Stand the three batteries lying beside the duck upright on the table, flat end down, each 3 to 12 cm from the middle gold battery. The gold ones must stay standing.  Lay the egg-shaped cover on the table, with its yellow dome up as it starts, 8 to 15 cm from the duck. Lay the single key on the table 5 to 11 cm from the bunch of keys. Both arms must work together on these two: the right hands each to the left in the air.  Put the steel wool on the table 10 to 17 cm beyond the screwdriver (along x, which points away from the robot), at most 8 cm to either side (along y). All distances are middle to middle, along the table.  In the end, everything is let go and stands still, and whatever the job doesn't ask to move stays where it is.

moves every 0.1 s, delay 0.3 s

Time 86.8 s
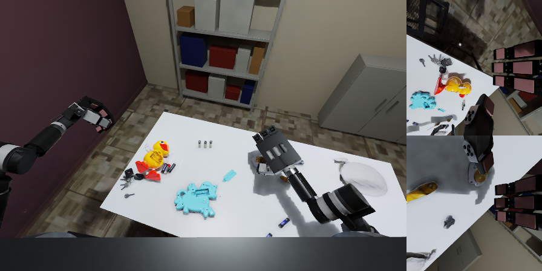C550 R570669361436565541545488589059e643651241 L402634377583503555539426445050e344639261 E500550

R502510503
R501505502
hold
hold
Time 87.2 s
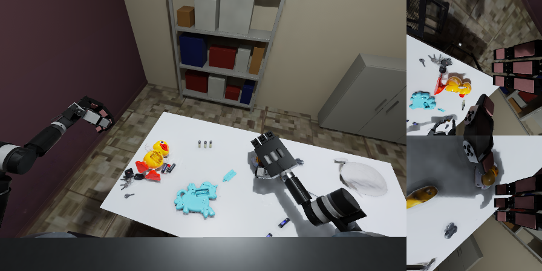C550 R570676362436565541545488589059e638652236 L402634377583503555539426445050e344639261 E500550

hold
R500500500500500500470
R500500500500500500470
hold
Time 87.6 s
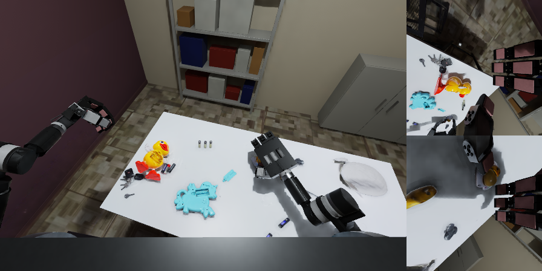C550 R570677362436565541545489589059e637653236 L402634377583503555539426445050e344639261 E500550

hold
hold
hold
hold
